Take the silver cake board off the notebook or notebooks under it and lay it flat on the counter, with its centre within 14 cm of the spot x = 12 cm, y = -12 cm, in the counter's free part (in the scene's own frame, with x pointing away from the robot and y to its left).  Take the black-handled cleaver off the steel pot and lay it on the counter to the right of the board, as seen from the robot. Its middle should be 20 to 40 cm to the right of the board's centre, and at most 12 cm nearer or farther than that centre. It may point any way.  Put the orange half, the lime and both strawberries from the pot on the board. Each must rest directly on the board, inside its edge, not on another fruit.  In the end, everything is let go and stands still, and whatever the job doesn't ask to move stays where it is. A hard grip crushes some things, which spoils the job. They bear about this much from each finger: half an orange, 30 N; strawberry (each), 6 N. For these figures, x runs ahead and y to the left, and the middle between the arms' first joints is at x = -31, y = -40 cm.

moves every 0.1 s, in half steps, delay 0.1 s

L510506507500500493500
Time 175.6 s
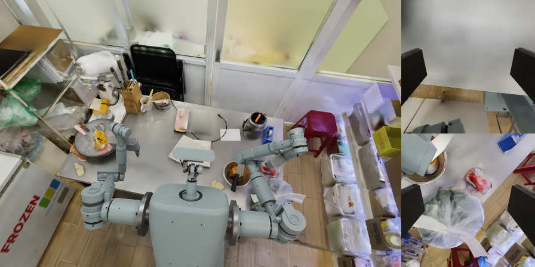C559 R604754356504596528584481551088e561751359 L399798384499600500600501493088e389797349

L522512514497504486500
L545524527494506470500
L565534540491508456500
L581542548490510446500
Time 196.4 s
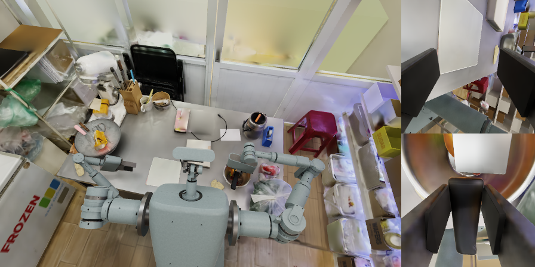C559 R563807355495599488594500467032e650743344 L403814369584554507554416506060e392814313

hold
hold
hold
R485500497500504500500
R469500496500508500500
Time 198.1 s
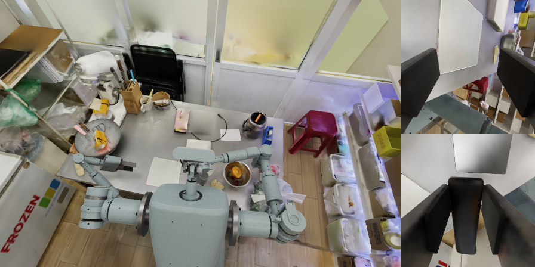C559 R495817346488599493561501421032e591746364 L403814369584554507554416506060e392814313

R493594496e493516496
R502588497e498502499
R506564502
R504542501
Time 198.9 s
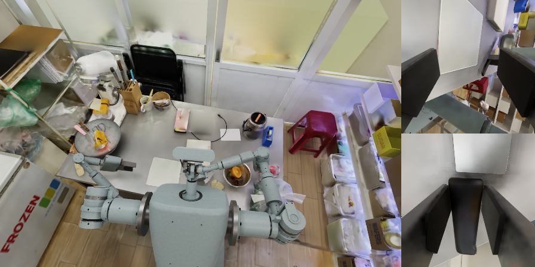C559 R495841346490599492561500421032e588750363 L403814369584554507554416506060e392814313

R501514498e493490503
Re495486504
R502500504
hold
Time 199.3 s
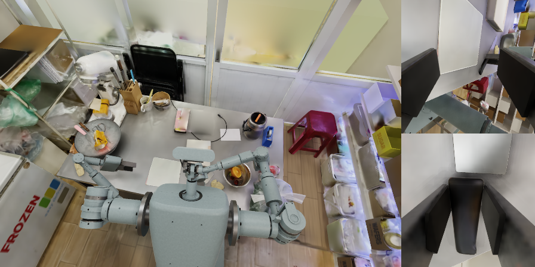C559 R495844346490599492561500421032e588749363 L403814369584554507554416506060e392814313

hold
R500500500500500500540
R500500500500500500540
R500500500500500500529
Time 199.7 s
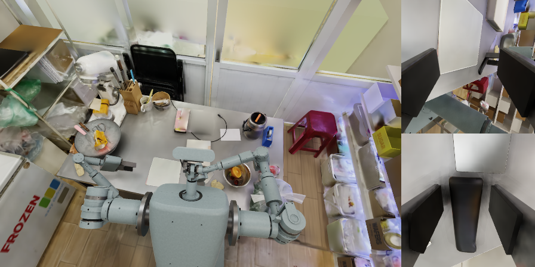C559 R495844346490599492561500421068e588749363 L403814369584554507554416506060e392814313

R500500500500500500508
hold
hold
hold
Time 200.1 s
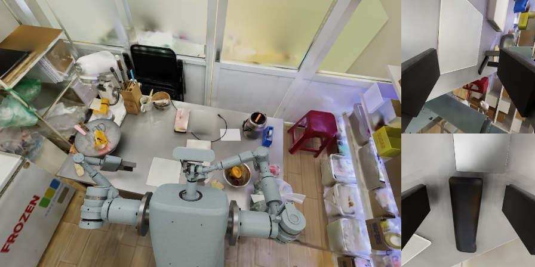C559 R495844346490599492561500421076e588749364 L403814369584554507554416506060e392814313

hold
R502484501
R503468502
R527448510501494498500
R550432516501486498500e544444512
R577422524506474499500e570434510
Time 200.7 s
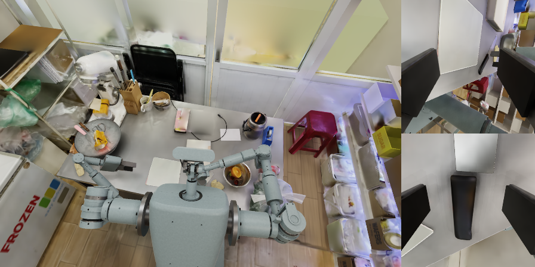C559 R500833347490599492565500424076e594742365 L403814369584554507554416506060e392814313

R596420529508464498500
R606424531507464497500
R606426531507464497500
R616442535507466497500
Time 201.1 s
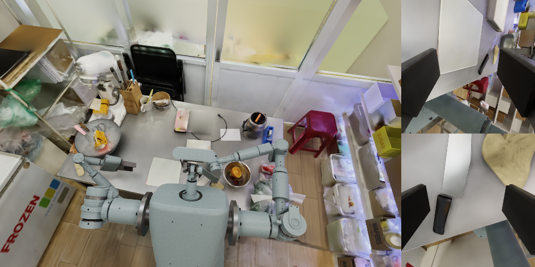C559 R522817353494600495584502446076e613731364 L403814369584554507554416506060e392814313

R623456535507468497500e618486462
R630478532505470496500e621508450
R630494532504470498500
R627506533504470498500
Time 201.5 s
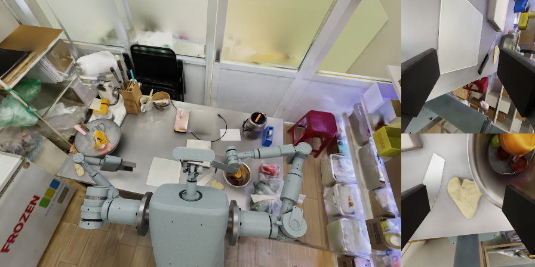C559 R548811360497600498595502470076e636727355 L403814369584554507554416506060e392814313

R622514532503468495500
R585540524502484497500
R547564519e536560464
R522558510e514560478
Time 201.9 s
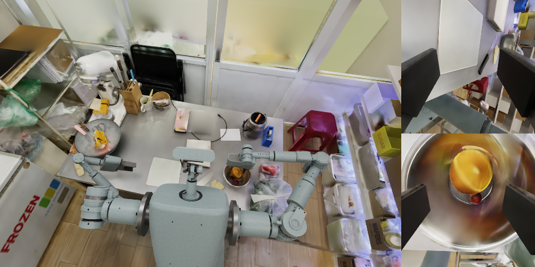C559 R567818366500600501599500484076e650731345 L403814369584554507554416506060e392814313

R506546502
R502522501
R500506500
hold
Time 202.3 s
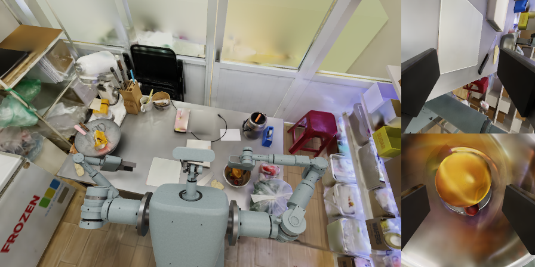C559 R568824367500600500599500483076e652737343 L403814369584554507554416506060e392814313

hold
R500506500500492500500
R497514501499486502500
R497524501499484502500
R497532501500482500500
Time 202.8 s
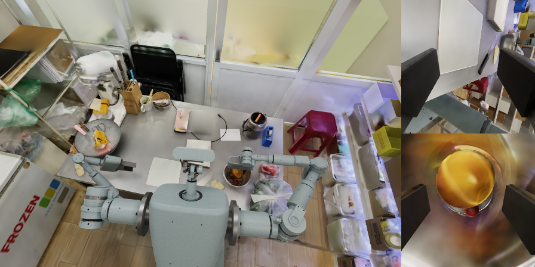C559 R567827367499600500600501492076e651739343 L403814369584554507554416506060e392814313

R498536499500490500500
R498538499
R501532498
R501526498
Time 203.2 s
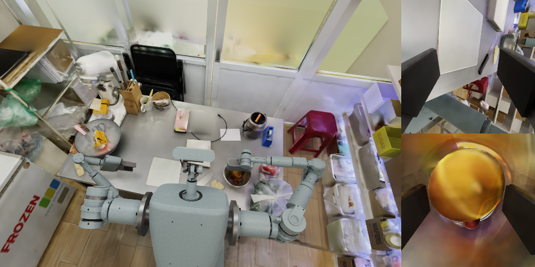C559 R567834367499600500600501496076e651742343 L403814369584554507554416506060e392814313

R501516498
R501504498
hold
hold
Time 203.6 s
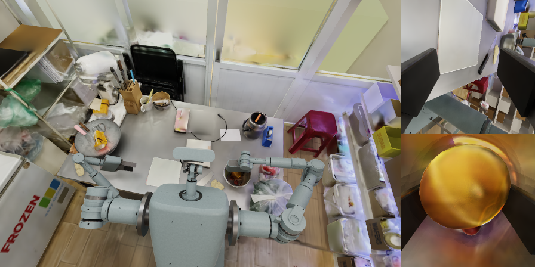C559 R567836367499600500600501496076e651743343 L403814369584554507554416506060e392814313

R500500500500498500495
R500500500500500500495
R500500500500500500495
R500500500500500500495
R500500500500500500495
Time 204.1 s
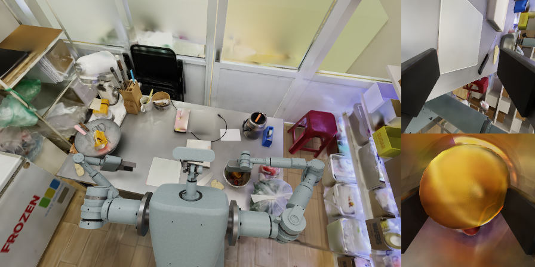C559 R567836367499600500600501497069e651743343 L403814369584554507554416506060e392814313

R500500500500500500495
R500500500500500500495
R500500500500500500495
R500500500500500500495
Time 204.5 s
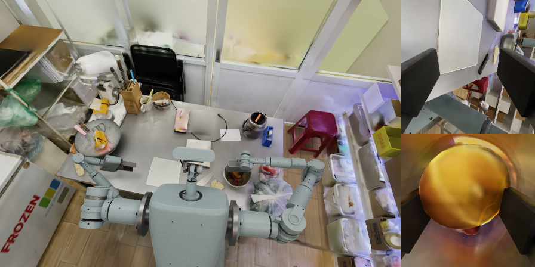C559 R567836367499600500600501497063e651743343 L403814369584554507554416506060e392814313

R500500500500500500495
R500500500500500500495
R500500500500500500495
hold
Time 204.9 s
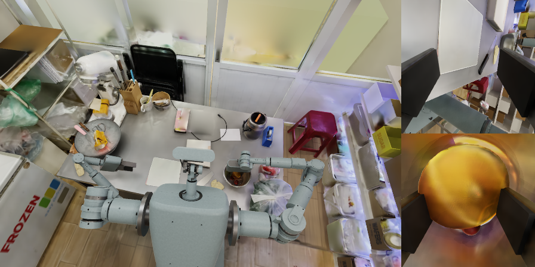C559 R567836367499600500600501497058e651743343 L403814369584554507554416506060e392814313

hold
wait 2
R500484500
R500468500
R499440502
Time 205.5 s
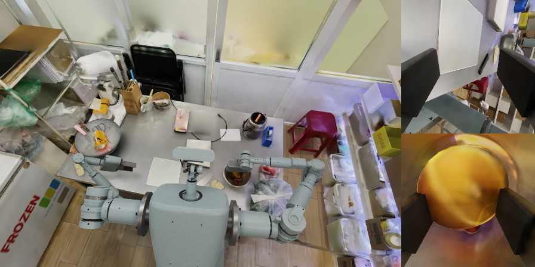C559 R567833367499600499600501497057e651741343 L403814369584554507554416506060e392814313

R498418503
R490400505
R483394503
R483424503e487480513
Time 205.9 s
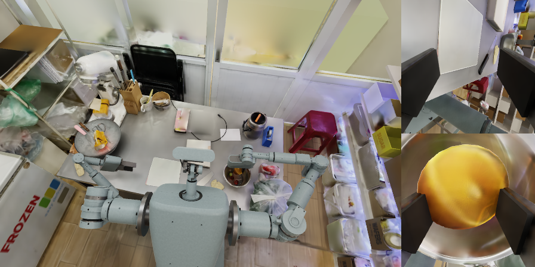C559 R566813366499600499600501497057e651734345 L403814369584554507554416506060e392814313

R488454504e489500510
R493480500
R497496501
hold
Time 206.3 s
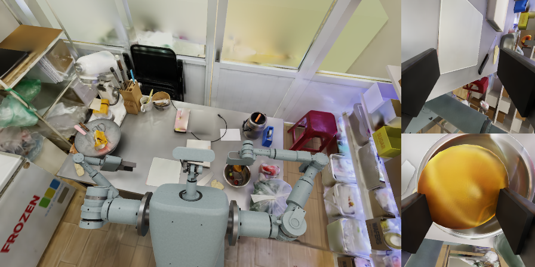C559 R564808366499600499600501497057e649731347 L403814369584554507554416506060e392814313

hold
R484500502
R469500504501500503500
R431500503503500507500
R401500505503500509500
